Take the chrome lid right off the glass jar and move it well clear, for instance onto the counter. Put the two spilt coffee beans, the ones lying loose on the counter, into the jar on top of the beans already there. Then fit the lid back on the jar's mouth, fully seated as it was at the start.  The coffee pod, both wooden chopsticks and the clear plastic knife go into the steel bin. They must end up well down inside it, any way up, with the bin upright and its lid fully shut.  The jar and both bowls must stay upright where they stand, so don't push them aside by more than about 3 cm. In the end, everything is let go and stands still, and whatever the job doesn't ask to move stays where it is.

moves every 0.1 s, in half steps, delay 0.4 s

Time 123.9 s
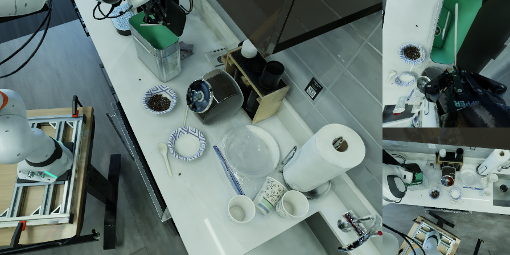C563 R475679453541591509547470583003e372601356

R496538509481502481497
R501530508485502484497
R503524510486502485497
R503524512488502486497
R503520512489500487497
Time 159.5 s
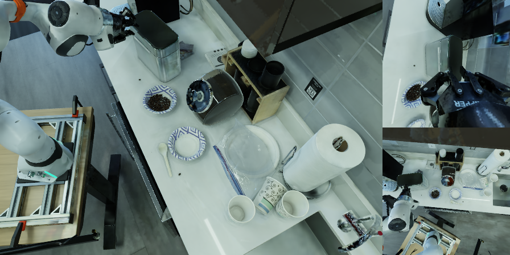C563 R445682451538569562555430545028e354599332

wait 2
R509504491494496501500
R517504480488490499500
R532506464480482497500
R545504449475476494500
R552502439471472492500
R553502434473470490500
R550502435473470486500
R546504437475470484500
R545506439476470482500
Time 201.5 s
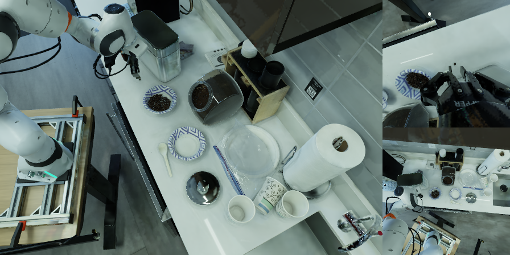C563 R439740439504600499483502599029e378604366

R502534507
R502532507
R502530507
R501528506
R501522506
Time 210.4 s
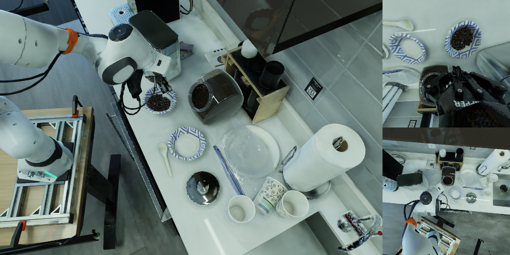C563 R481713399532594512464500593006e370599341

R578476471507490488494
R582486476505490486495
R585494482504490488494
R578518495503492490494
R574536504500494490494
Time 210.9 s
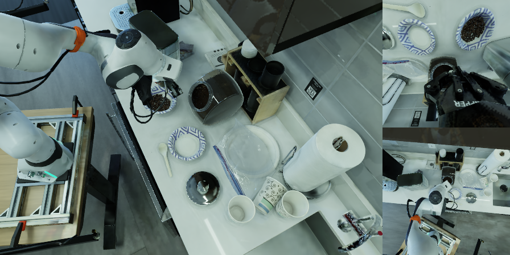C563 R492707391536592516460499592006e372600341

R557534510500496490495
R549538511499496492495
R542536511500498493494
R536526509500498493494
R534524508500498493494
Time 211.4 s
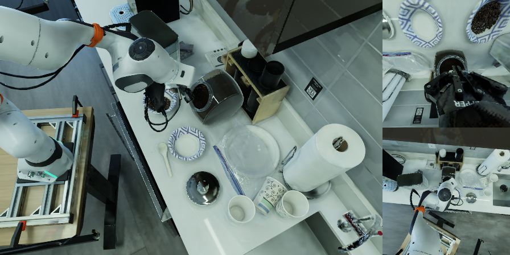C563 R503711390538591519457499590006e378601348

R530520510500498493494
R529518508501498491494
R525514506501498491494
R523512502500498493494
R524512500500498493494
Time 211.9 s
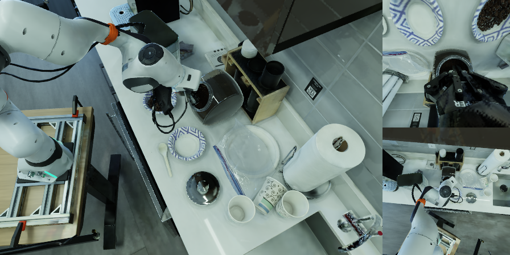C563 R506716391537591519457499590006e383603354

R523510499500500493494
R523510499502500494494
R521510498502500494494
R520506497503498492495
R518504496500498493495
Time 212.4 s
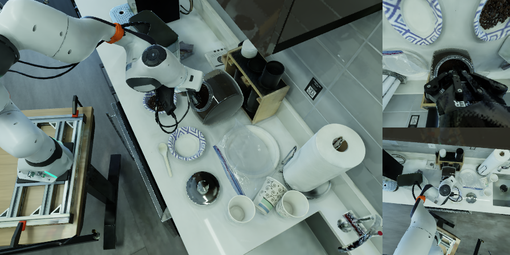C563 R508719392538591518457500590006e386605357

R516500495500498493494
R515498496500500493494
R514498495500500493514
R514498495500500493512
R511500495502498494511
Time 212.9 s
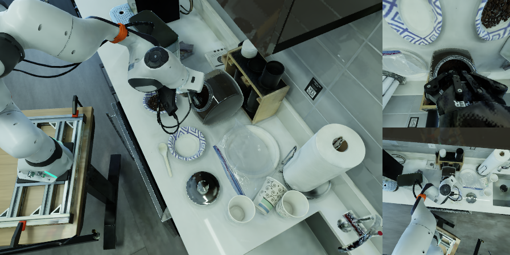C563 R509721393538591519457499590006e387606359

R505500496
hold
hold
hold
hold
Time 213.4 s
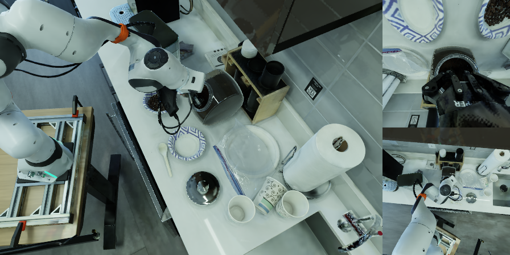C563 R511721392540590519456500590018e388606359

hold
hold
hold
hold
hold
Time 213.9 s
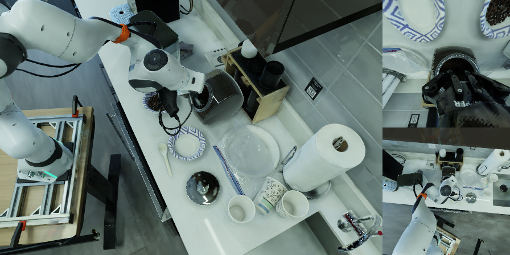C563 R511720392541589520456500590018e387606358

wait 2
R489482495
R480464490
R471446486
R457432481
R445428477501502506500
R435428470501504508500
R440448454501508516500
R447468437500510520500
R461490422498512523500
R472504413496514526500
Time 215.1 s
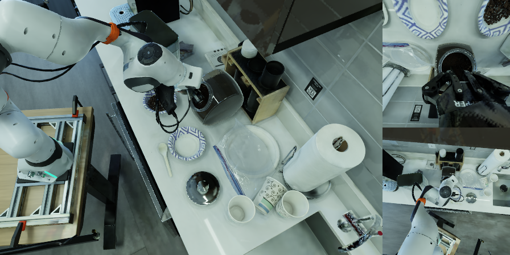C563 R509709389543588519456502590018e382603352

R483514411493516527500
R492516412493516527500
R502516415491516526500
R508518414491516526500
R515524415490516527500
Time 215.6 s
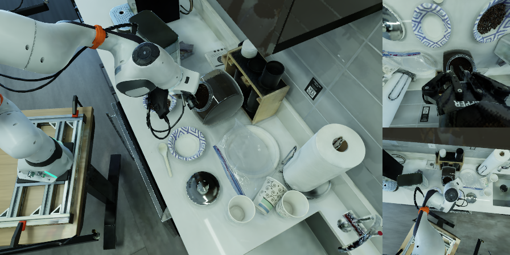C563 R503706377534592517461497592018e376601343

R520528415490516527500
R523530418490516527500
R525532419490516527500
R526532420490516527540
R527532418490514527540
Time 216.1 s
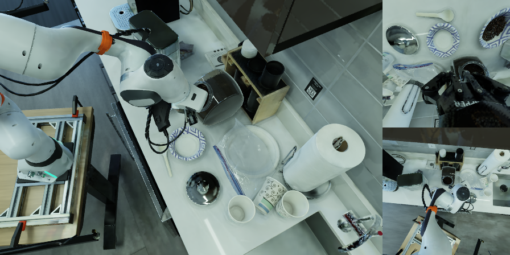C563 R503708363522597513470494595018e379601344

R527530418490514527539
R528530417490514527530
R528530417490514527521
R528530417490514527512
R528530417490516527500
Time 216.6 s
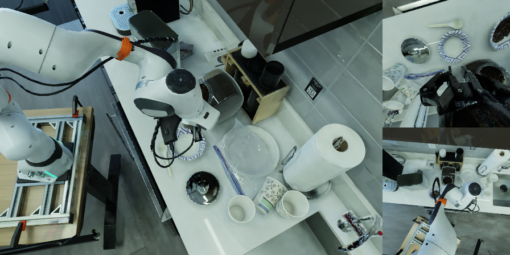C563 R506714348509599508480494598044e390605349

R527530418492516529500
R527528418490514530500
R528528417489514529500
R528528417489514529500e594574497
R528528421490514527500e590578489
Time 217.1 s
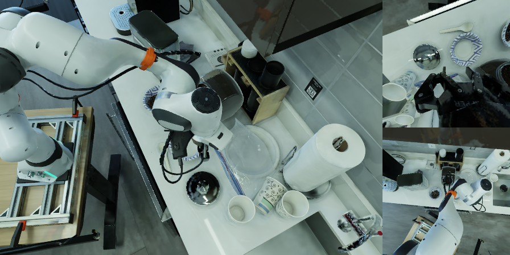C563 R510719334495600506489494599061e402613353

R522522442492512521500
R519518450493512520500
R516514457493512520500
R514512461494512518500
R513510465493512517500
